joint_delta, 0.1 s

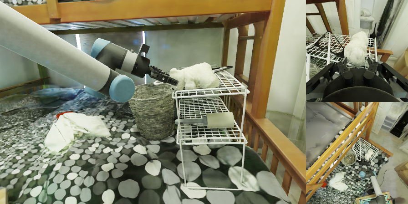R joints -179 -68 104 -187 -119 15, 712 28 384, 77 -47 -43, -52 -85 0, 71. Camera 250 -473 532, 56 76 -32, 80 -60 -3

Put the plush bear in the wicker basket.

R498506498490502498459
